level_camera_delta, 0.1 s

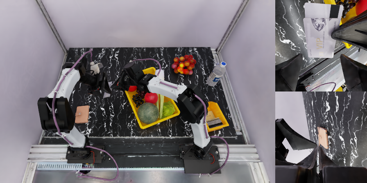R -147 806 505, -75 56 35, 57 82 -7, 2. L -193 808 466, 57 81 14, 82 -55 -13, 75. Camera 963, -1 86 50, 100 1 0

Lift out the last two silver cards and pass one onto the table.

R500500500500500500498 L503510494497501499501
